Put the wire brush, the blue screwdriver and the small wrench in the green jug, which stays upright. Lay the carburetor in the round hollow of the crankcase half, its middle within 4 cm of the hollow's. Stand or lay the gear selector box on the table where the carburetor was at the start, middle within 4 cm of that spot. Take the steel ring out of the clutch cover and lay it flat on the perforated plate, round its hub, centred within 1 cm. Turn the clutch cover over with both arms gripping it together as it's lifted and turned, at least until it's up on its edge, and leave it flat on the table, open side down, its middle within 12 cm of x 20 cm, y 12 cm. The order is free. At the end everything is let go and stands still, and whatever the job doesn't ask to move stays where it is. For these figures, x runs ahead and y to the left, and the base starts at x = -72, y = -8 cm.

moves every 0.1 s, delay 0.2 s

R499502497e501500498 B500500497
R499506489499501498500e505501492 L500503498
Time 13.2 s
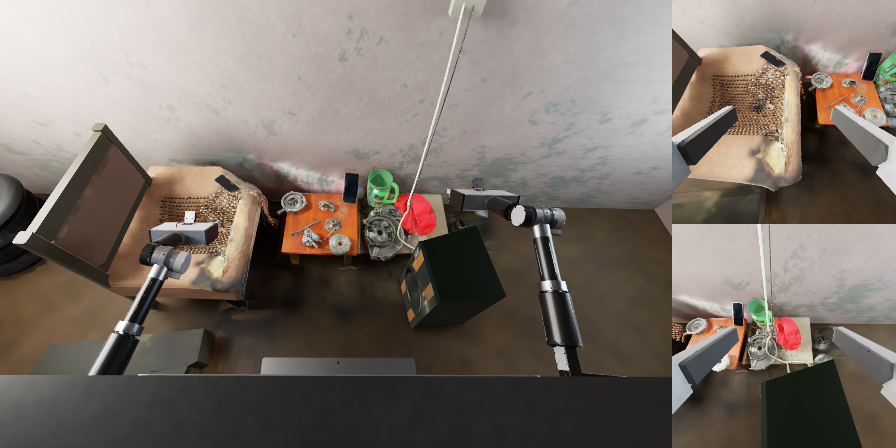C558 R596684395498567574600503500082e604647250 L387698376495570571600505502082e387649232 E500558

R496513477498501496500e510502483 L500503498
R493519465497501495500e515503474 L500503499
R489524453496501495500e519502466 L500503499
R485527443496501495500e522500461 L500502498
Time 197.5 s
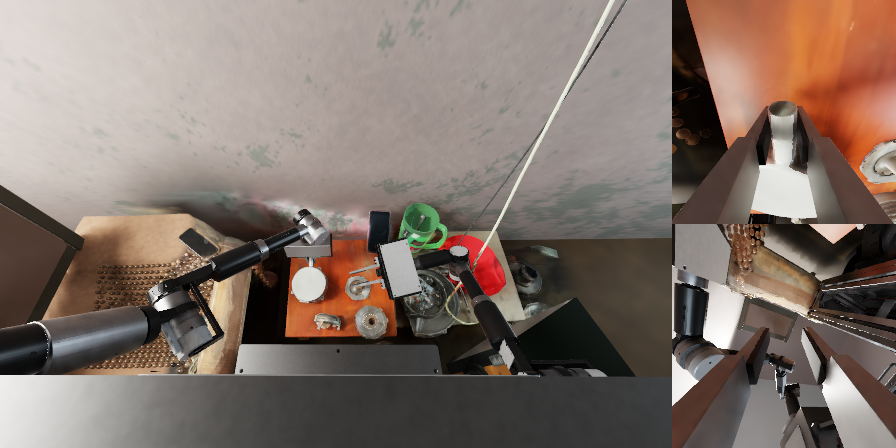C559 R512690320403512479524536410027e592648254 L479738355500600502600500503016e427629289 E500558

L497504501499500501490
L499504501
L499504501
L500503500
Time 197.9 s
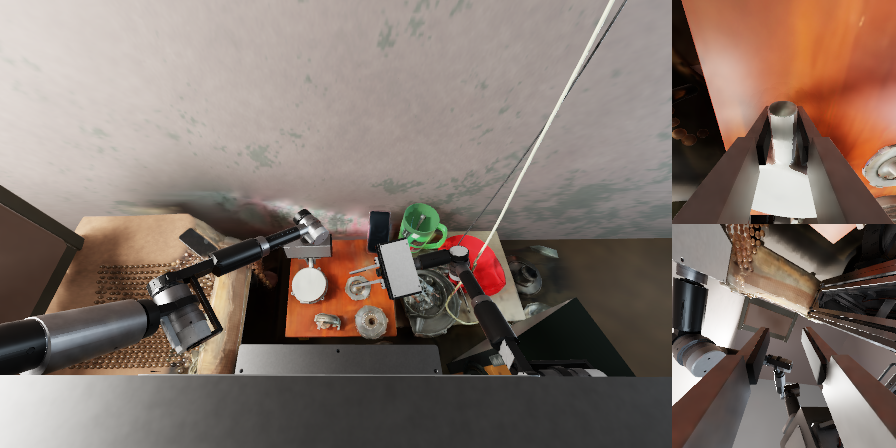C559 R512690320403512479524536410027e592648254 L479740354500600500600500504016e427627291 E500558

L500504499
L500504500
hold
hold
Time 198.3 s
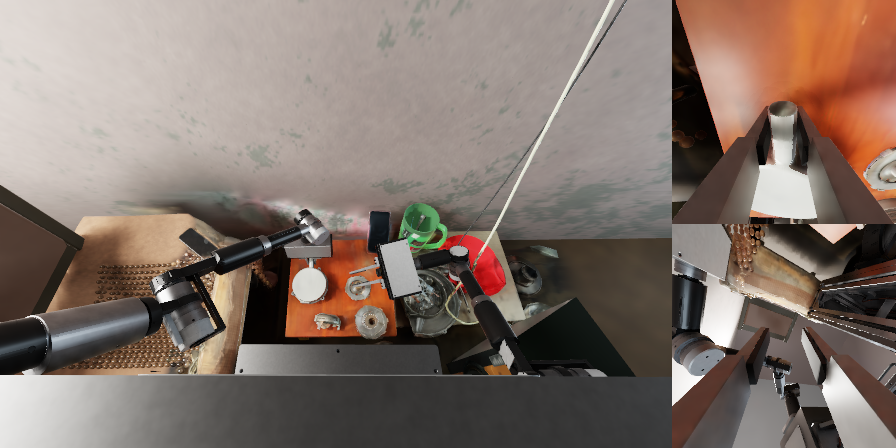C559 R512690320403512479524536410027e592648254 L479741355500600501600500504017e428626292 E500558

hold
hold
L500502500
L500503500
L500504499
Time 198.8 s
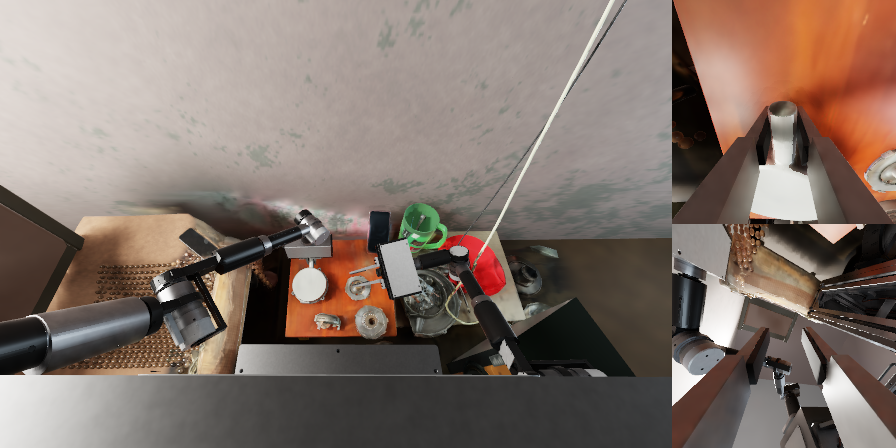C559 R512690320403512479524536410027e592648254 L479741355500600501600500504017e429626292 E500558

L500504500
L500504500
L500504500
L500504500
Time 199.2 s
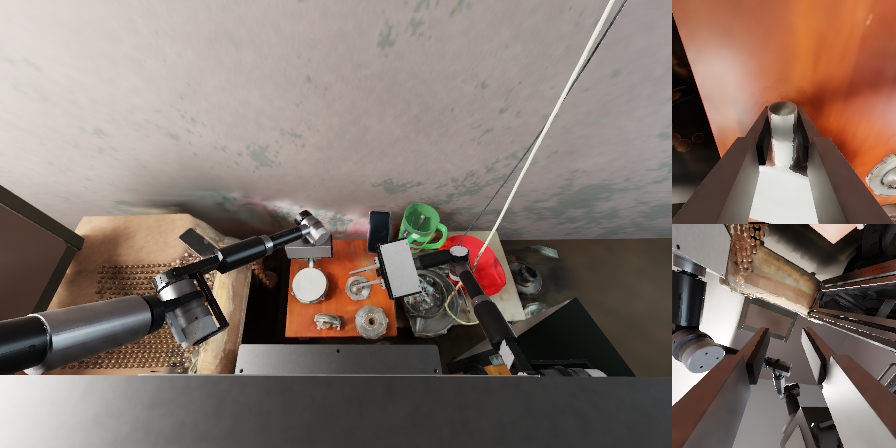C559 R512690320403512479524536410027e592648254 L479742355500600501600500504017e430625292 E500558

L500500500
L500500500
hold
hold
